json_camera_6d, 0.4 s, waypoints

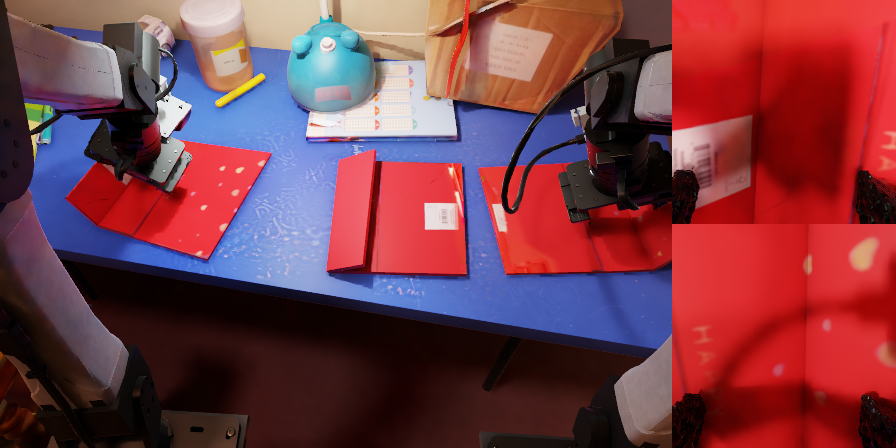R 373 -21 640, 47 40 79, 88 -24 -41, 77. L -286 -79 717, -30 26 92, 89 43 17, 77. Camera 558, -4 -57 -82
{"right": {"position": [0.373, -0.021, 0.640], "rotation": [-0.023, -0.886, 0.464, 0.883, -0.235, -0.405], "gripper": 0.077}, "left": {"position": [-0.286, -0.079, 0.717], "rotation": [0.350, -0.866, 0.358, 0.887, 0.429, 0.172], "gripper": 0.077}}

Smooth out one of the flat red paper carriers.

{"right": {"position": [0.381, -0.014, 0.662], "rotation": [0.001, -0.901, 0.434, 0.994, -0.046, -0.099], "gripper": 0.094}, "left": {"position": [-0.287, -0.059, 0.732], "rotation": [0.339, -0.858, 0.386, 0.940, 0.296, -0.168], "gripper": 0.094}}
